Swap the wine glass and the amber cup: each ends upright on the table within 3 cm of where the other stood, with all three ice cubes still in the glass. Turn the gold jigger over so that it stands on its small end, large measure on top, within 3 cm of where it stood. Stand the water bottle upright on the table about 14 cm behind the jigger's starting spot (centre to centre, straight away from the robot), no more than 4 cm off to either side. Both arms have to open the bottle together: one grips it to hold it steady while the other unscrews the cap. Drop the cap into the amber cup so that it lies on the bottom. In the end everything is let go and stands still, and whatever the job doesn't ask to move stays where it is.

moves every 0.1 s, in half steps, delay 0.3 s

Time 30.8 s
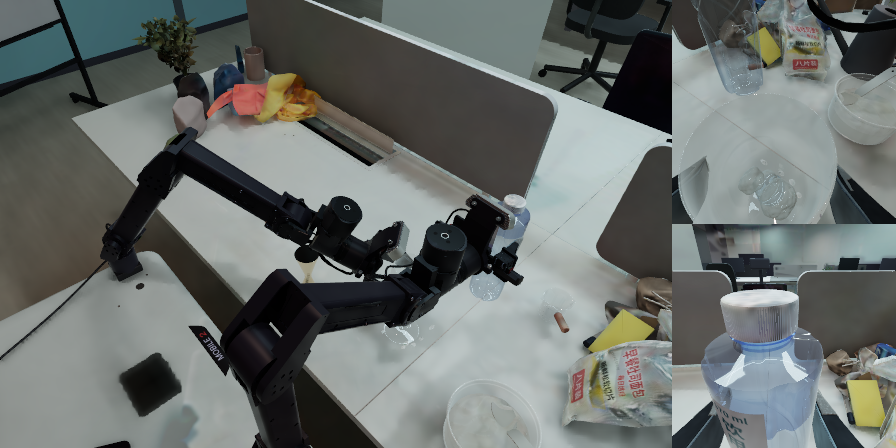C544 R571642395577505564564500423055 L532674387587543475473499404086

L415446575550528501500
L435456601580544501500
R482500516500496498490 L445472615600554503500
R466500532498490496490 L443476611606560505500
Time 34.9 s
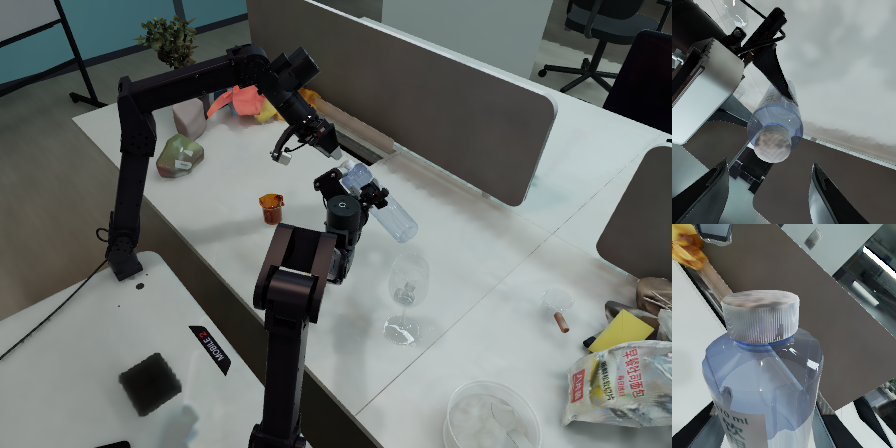C544 R513662450528504596571432482054 L501647452562576481468547582058

L510506502502496498460
L506502504502496498460
L504500502500498498467
L504500504500498498467
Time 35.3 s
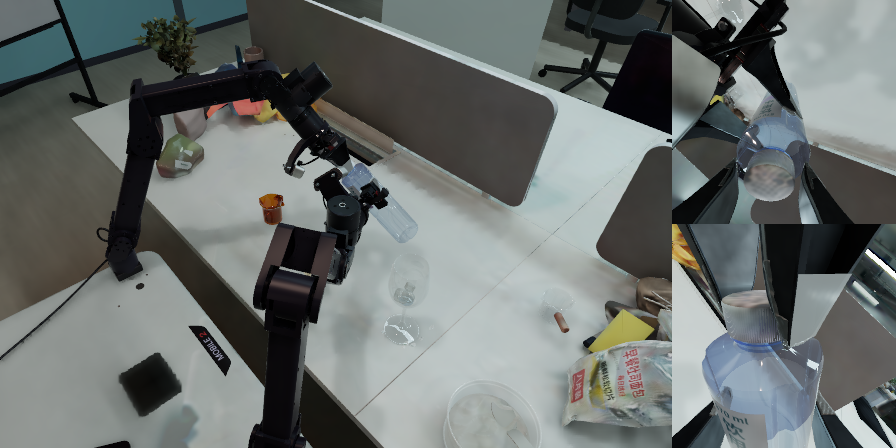C544 R514662450529504596571432482054 L505652451563576482467546582034

L502498502502498498467
L502498502486480504490
L502498504470462510490
L500496504444434515490
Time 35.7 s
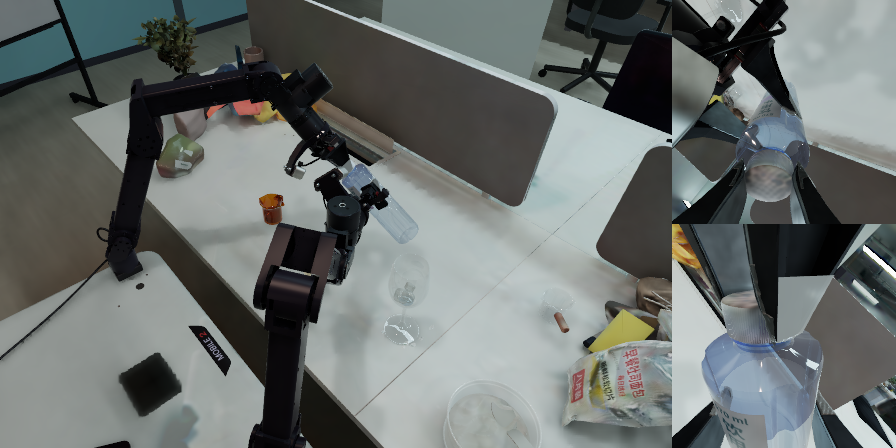C544 R514663450529504596571432481054 L505652451563576482468547582033

L498496504428414521490
L498494504418404525490
L498494506416402525490
L498494506416402525490
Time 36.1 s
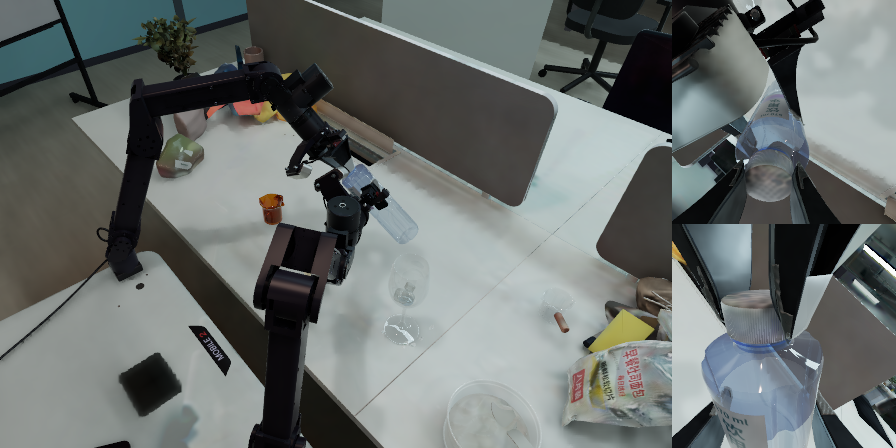C544 R514663450529505596571432482054 L505653451562576481440562551033

L498496506416402525490
L498496506416402525490
L496498504414402527490
L496498504414402527490
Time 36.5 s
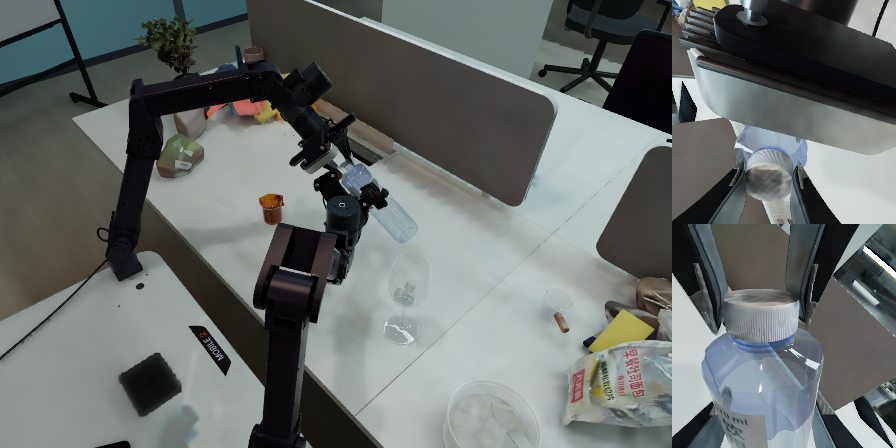C544 R514662450529504596571432481054 L503652450562576480422557475033

L496500504414404527490
L498500504414404527490
L496498502414404527490
L494496502414404525490
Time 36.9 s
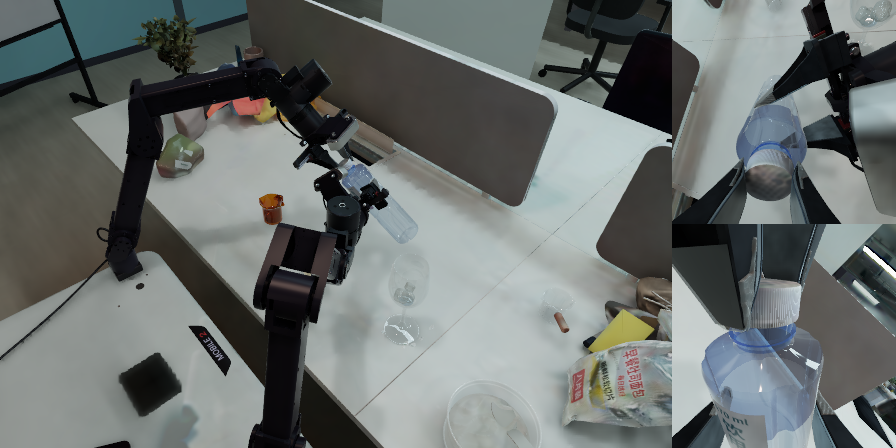C544 R514663450529504596571432482054 L503652450563575479451516414033

L492494502414404525490
L492492502432422521490
L492492500448442515490
L484482504472468508490
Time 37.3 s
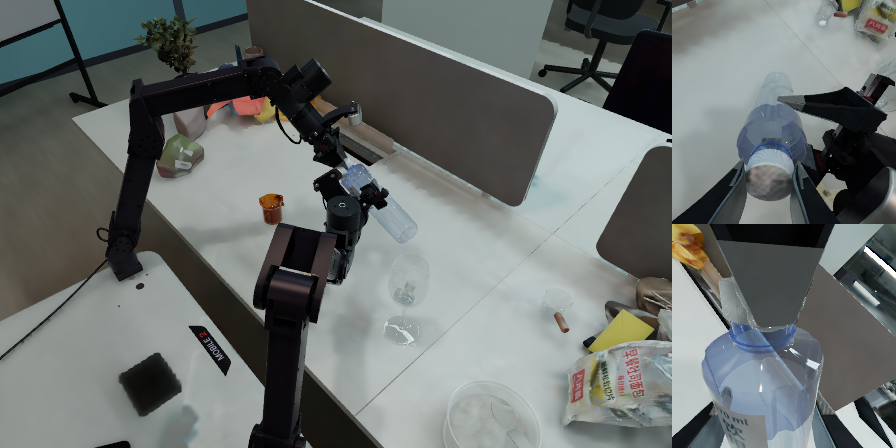C544 R513663450528504596571432482054 L503651449564574478510464407033

L476474506490488502490
L472468506
L474468506
L484478502
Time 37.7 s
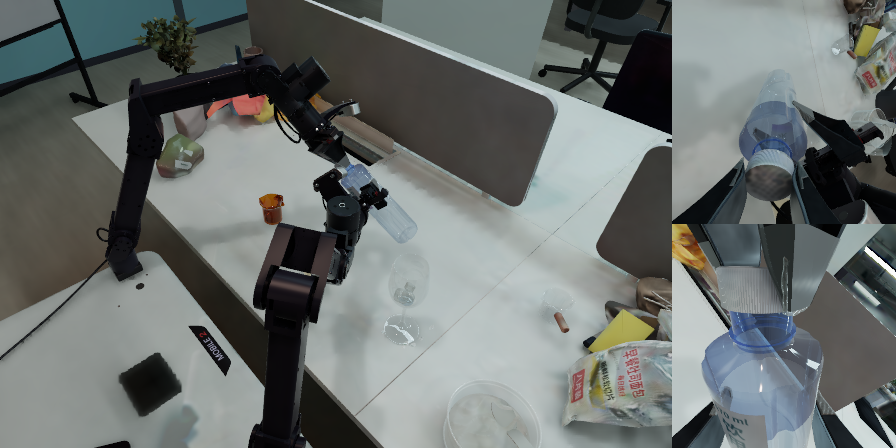C544 R513663450528504596571432482054 L501649449564574479536447423033

L490488498
L496492498
L496492498
L496492498
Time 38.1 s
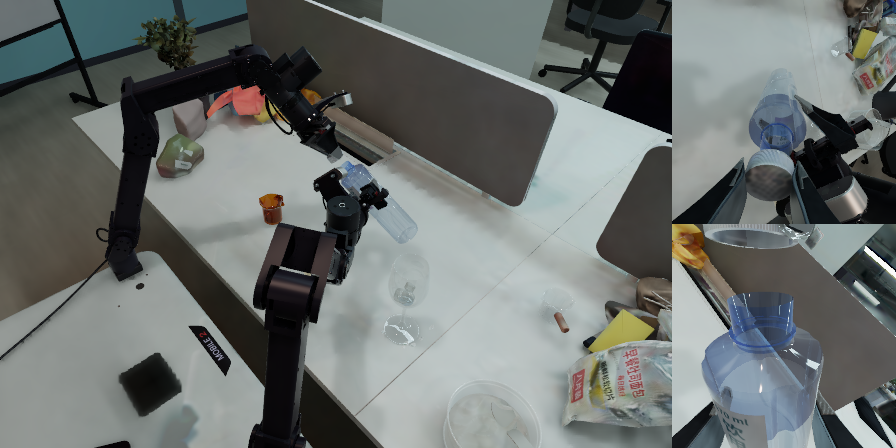C544 R513663450528504596571432482054 L498646451564574479536447424033

L496492498
L498492498
L498496500
L500498500
hold
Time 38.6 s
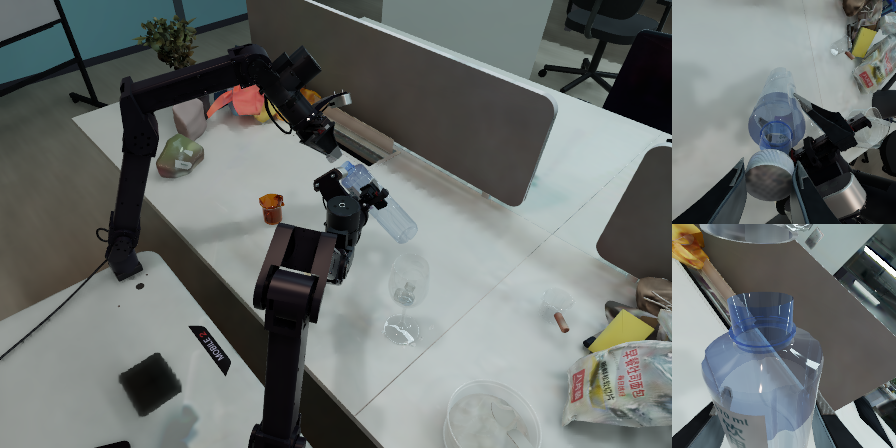C544 R513663450528504596571432482054 L498645450565573479535447423033

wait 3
R500500500504500514490 L482520508500496510490
R500500500508500526490 L464538518502492520490
R500500500512500540490 L436568533506486534490
R500500500513500550490 L419584545508484544490
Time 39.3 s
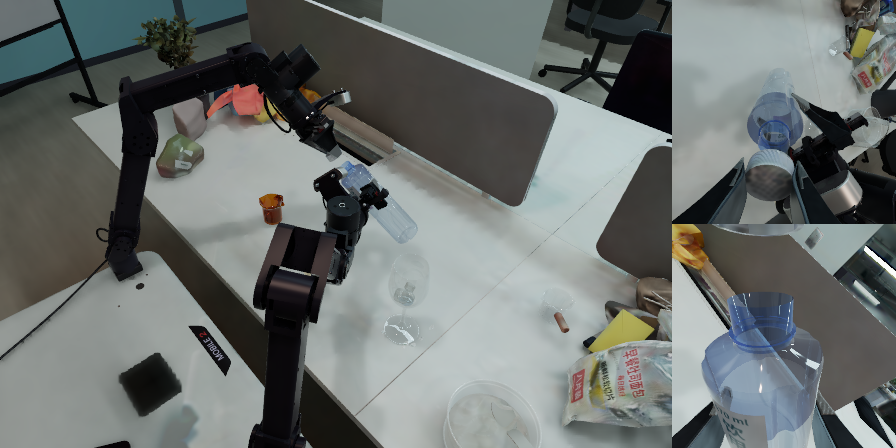C544 R513663450528504596573434481054 L497645450564574479536447423033

R500500500515500554490 L405596551509482550490
R500500500515500556490 L399600553509482554490
R500500500515500556490 L395598557509480554490
R500500500515498556490 L393594559509482554490
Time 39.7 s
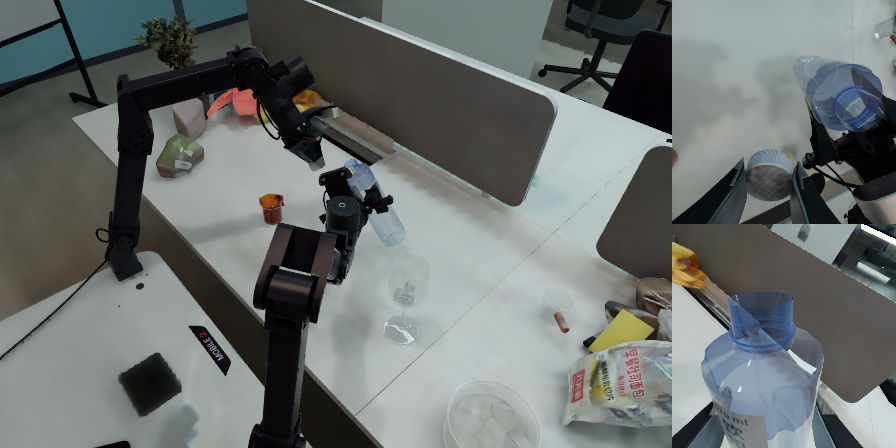C544 R513663450528504596587458476054 L484659457546588486554460426033

R500500500513500548490 L397594559509482552490
R500502500510500540490 L403594557509484550490
R498500500506498524490 L434594539506490536490
R498500500502498512490 L460588522504494522490
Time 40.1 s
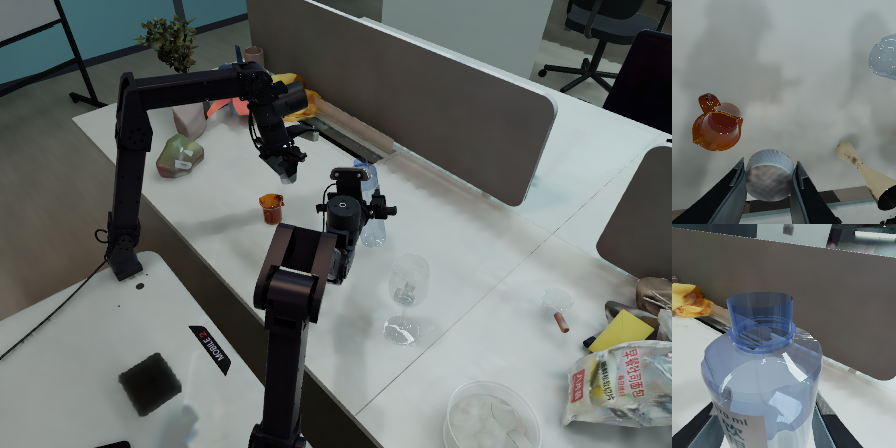C544 R513662450528504596595489472054 L465675467516598494571484432033

L486566510504498508490
L494546508
R484506480496498504490 L496526506504498502515
R470508460492496506490 L496516504502500504515
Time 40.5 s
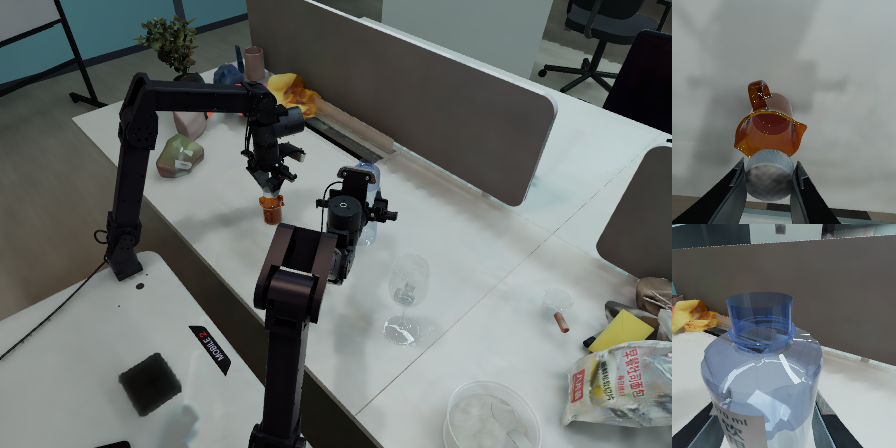C544 R513662450528504596596498472054 L456691472501600496576497435033

R466532458492494504490 L494508504502500504513
R468560466492494504490 L492506504
R480566480494496504490 L492480502
R488552492 L492454502
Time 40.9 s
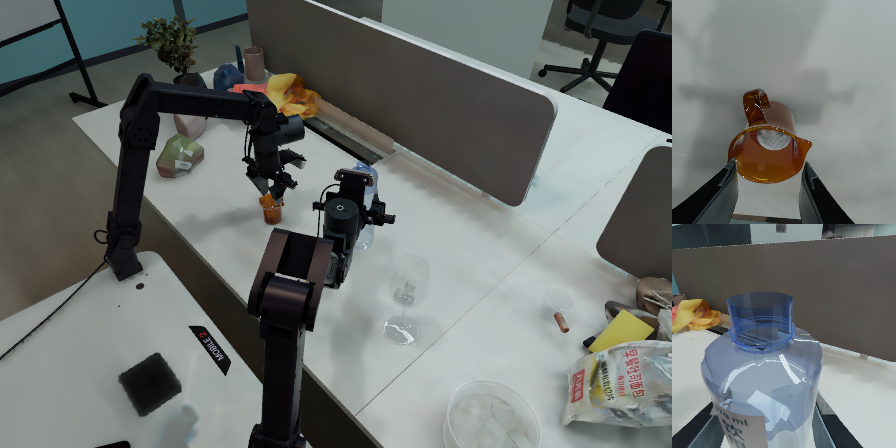C544 R510662445527505596596499473054 L456694472502600497576496435046

R494526498500500502534 L464426502514506490500
R494514500500500502534 L432412501526514476500
R496514500498500502528 L408414505538520462500
R496554496484498506509 L406432511547524455500
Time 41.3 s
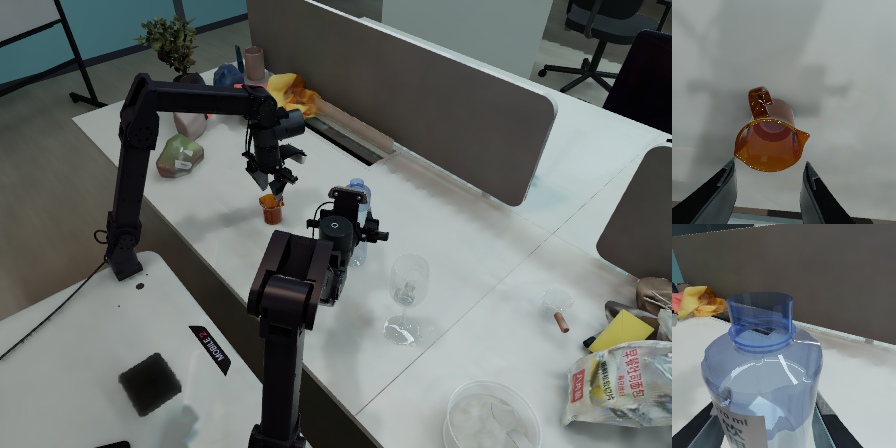C544 R508670442526508596597499474059 L455687472504600499575496434047

R488564468476498508500 L424454511540522464500
R483554442476500508500 L450464511532520472500
R475528418476500508500 L480484508516512486500
R471514406474500508500 L496496504506506494500
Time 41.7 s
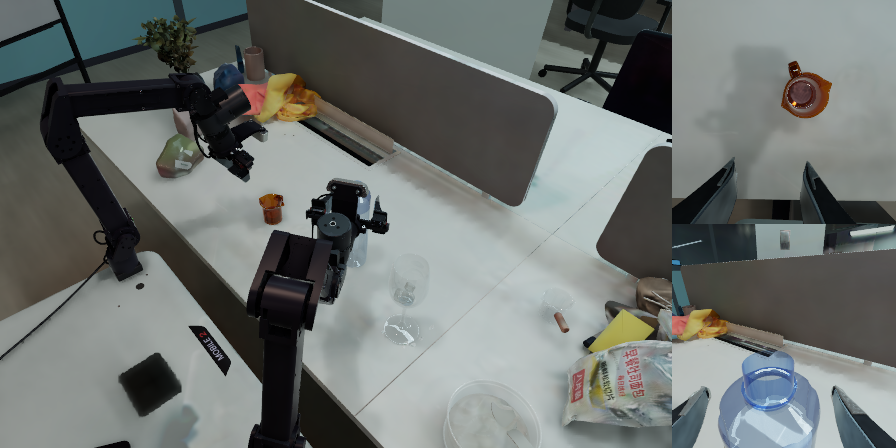C544 R507661441526497597597500474087 L436672472530593521565496424047

R477518422474500508500 L504502502
R483532444472500508500
R490564474468498508500
R494578492470498508500
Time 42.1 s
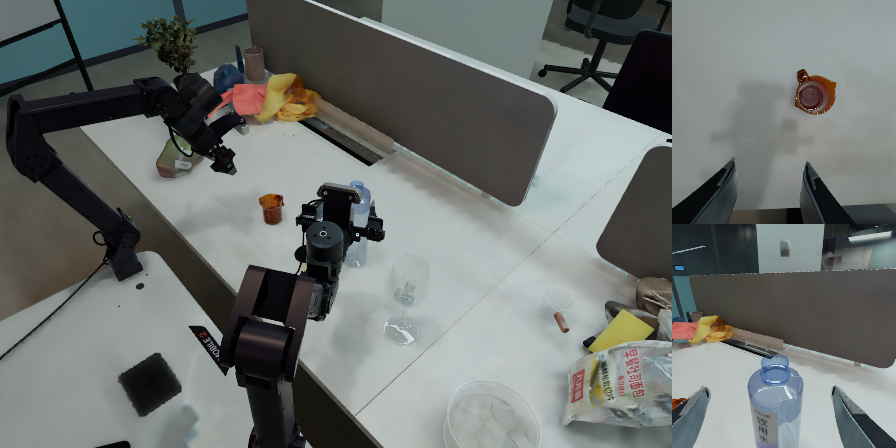C544 R503648425526493596597500474087 L433670473537589526561498421047

R496588500470500508500
R498582502472500508500
R496580502472498508500
R498580502472498508500
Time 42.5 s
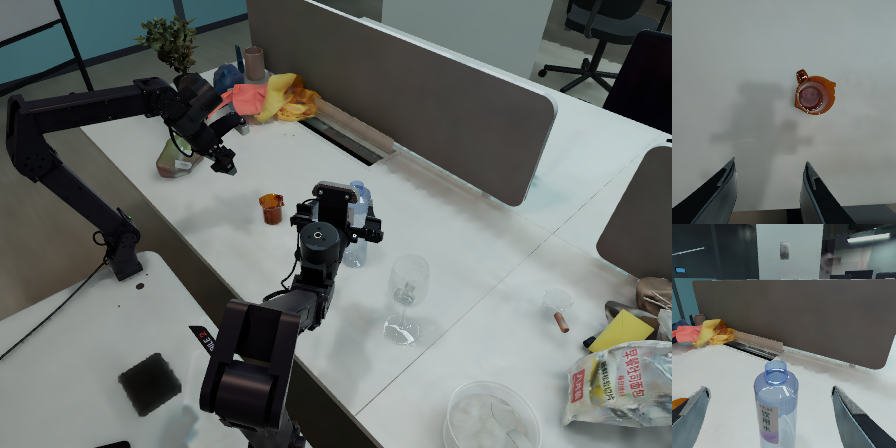C544 R502646421526495596597500474087 L434670473537589526561498421047

R498566500478500506500
R498542500486500504500
R498520500492500502500
R500510500
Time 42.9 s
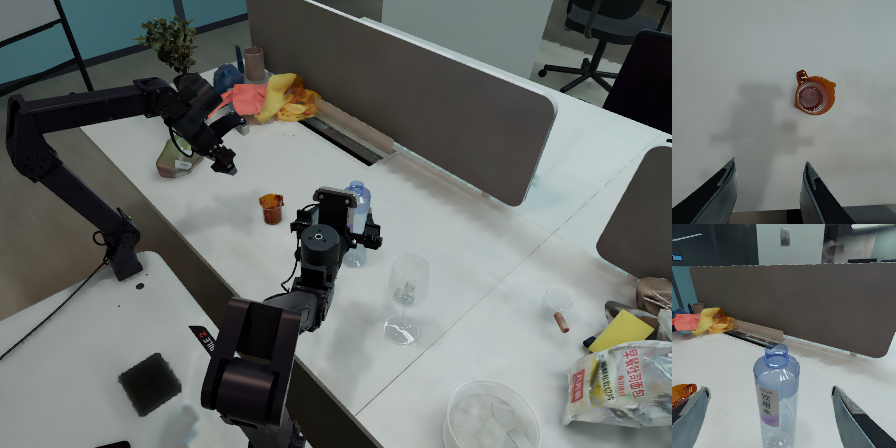C544 R502654421526504597597500474087 L434670473537589526561498421047

R500504500
hold
hold
hold
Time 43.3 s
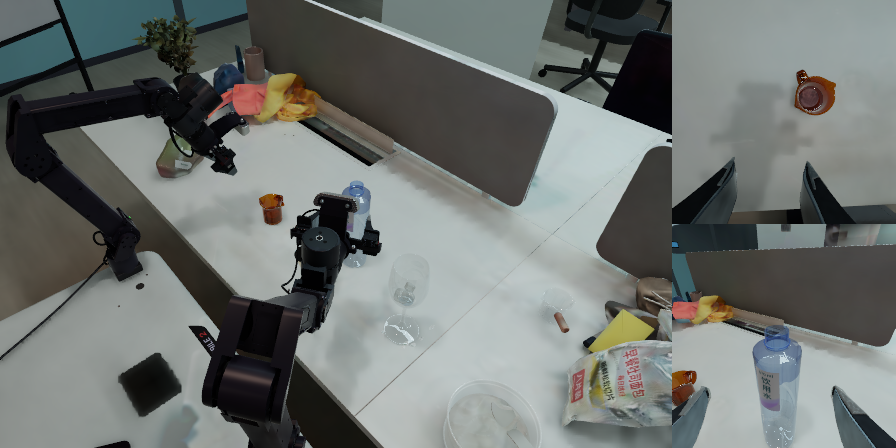C544 R502656421525507596597500475087 L434670473537589526561498421047

hold
hold
hold
hold
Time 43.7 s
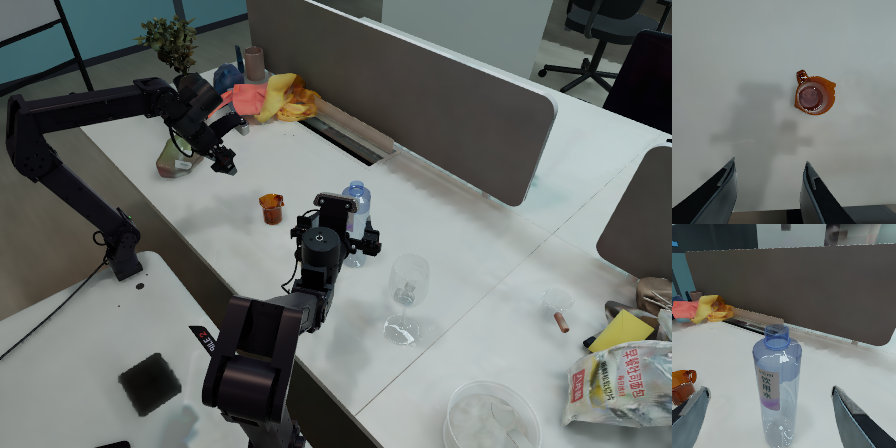C544 R502657421525508596597500475087 L434670473537589526561498421047

hold
hold
hold
hold
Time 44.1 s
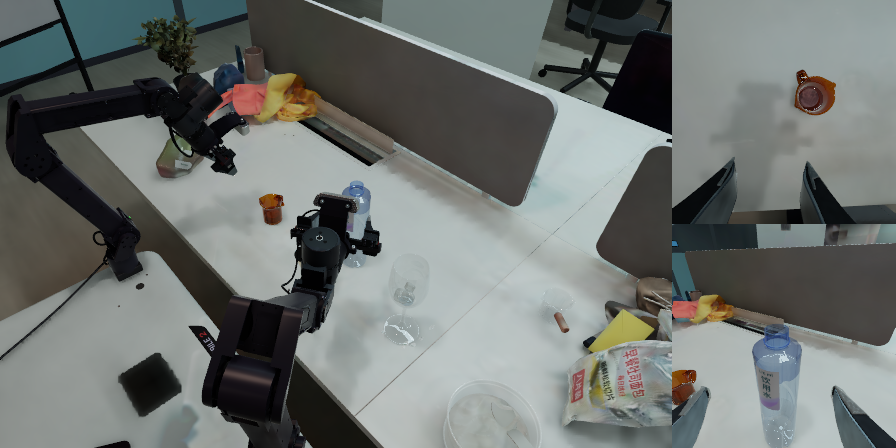C544 R502657421525508596597500475087 L434670473537589526561498421047

hold
hold
hold
hold
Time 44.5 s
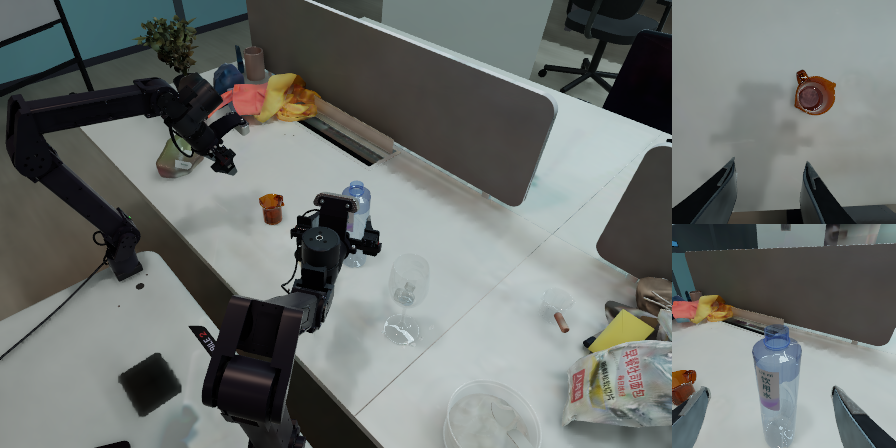C544 R502657421525508596597500475087 L434670473537589526561498421047

done
